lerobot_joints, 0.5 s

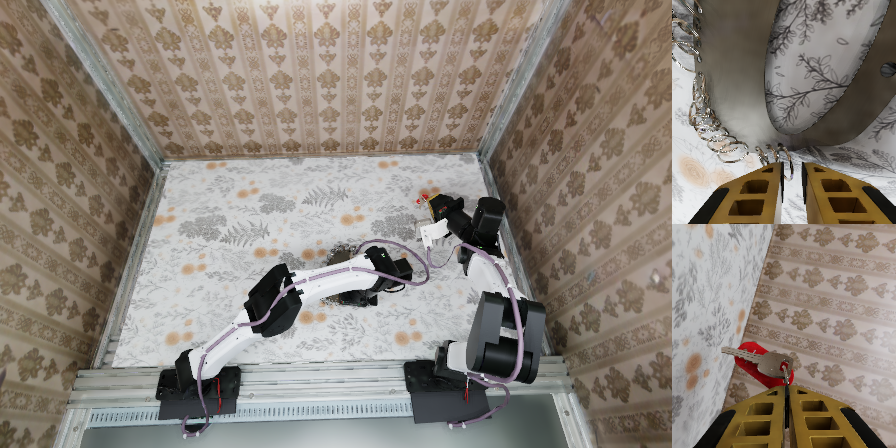R joints -17 78 39 19 -41 -113, 398 -296 203, 85 45 -27, 16 27 95, 2. L joints -70 143 124 -84 -14 -66, 202 -71 26, 13 31 -94, -2 -95 -31, 12. Camera -148 -39 973, 53 -1 -85, -3 -100 -1
{"right_j1.pos": -16.9, "right_j2.pos": 78.4, "right_j3.pos": 39.4, "right_j4.pos": 18.6, "right_j5.pos": -41.3, "right_j6.pos": -112.8, "right_grip.pos": 2, "left_j1.pos": -70.0, "left_j2.pos": 143.2, "left_j3.pos": 124.0, "left_j4.pos": -84.4, "left_j5.pos": -14.0, "left_j6.pos": -66.2, "left_grip.pos": 13}

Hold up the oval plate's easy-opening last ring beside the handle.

{"right_j1.pos": -16.9, "right_j2.pos": 78.4, "right_j3.pos": 39.4, "right_j4.pos": 18.6, "right_j5.pos": -41.3, "right_j6.pos": -112.8, "right_grip.pos": 0, "left_j1.pos": -69.9, "left_j2.pos": 142.8, "left_j3.pos": 123.2, "left_j4.pos": -84.4, "left_j5.pos": -14.1, "left_j6.pos": -66.1, "left_grip.pos": 0}
